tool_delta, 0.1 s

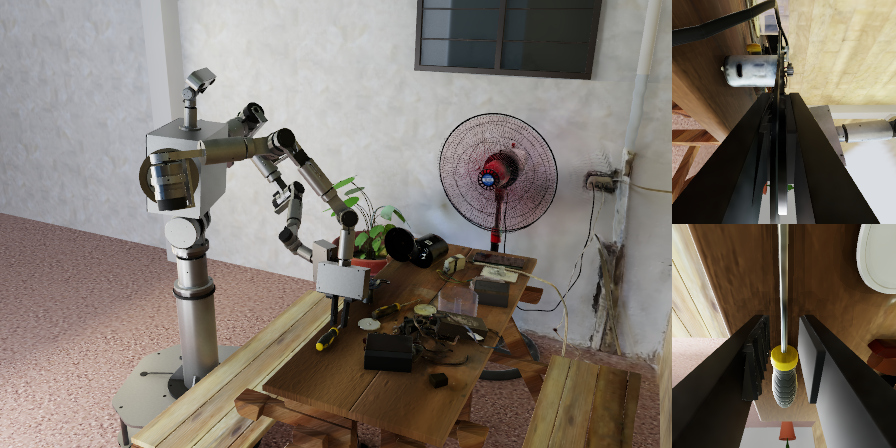R 8 845 1509, -10 97 -23, 91 -1 -42, 22. L 34 810 1734, 58 -1 -81, 0 -100 1, 6. Camera 875, 0 34 94, 100 0 0

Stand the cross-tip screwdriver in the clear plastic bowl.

R503500504501499500500 L506499500501501500494
